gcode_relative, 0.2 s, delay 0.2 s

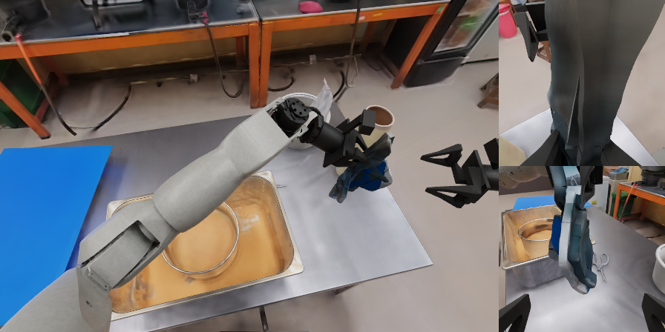R 478 -362 343, 24 95 -20, 97 -25 0, 89. L 495 -208 374, -25 -88 -41, -95 30 -7, 25. Base. Head 0 55. Camera 161 59 832, 57 0 -82, 0 -100 -1

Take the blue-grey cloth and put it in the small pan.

T2 G91 G1 X-6.5 Y-1.9 Z-6.1 A0.5 B0.6 C-0.8 S0.0
